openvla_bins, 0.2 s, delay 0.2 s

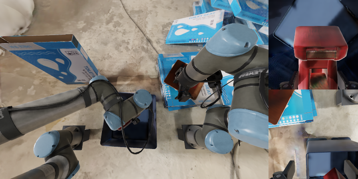R 215 5 498, 0 39 92, -6 92 -39, 87. L -38 179 643, -22 47 85, 61 75 -26, 69. Camera 968, 0 -33 -94

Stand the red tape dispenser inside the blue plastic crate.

128 128 128 128 128 128 255 127 150 175 128 128 128 80
